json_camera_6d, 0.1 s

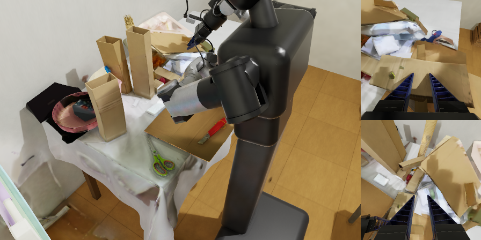R 40 -368 1437, -67 48 57, 11 -70 71, 35. L 143 -198 1425, 16 -6 99, 98 15 -15, 44. Camera 928, 0 -72 -70
{"right": {"position": [0.040, -0.368, 1.437], "rotation": [-0.734, -0.539, -0.412, 0.112, -0.695, 0.710], "gripper": 0.035}, "left": {"position": [0.143, -0.198, 1.425], "rotation": [0.140, -0.987, -0.079, 0.977, 0.151, -0.152], "gripper": 0.044}}

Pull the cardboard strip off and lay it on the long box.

{"right": {"position": [0.040, -0.368, 1.437], "rotation": [-0.734, -0.540, -0.412, 0.112, -0.695, 0.710], "gripper": 0.036}, "left": {"position": [0.142, -0.201, 1.414], "rotation": [0.140, -0.987, -0.076, 0.977, 0.151, -0.154], "gripper": 0.044}}
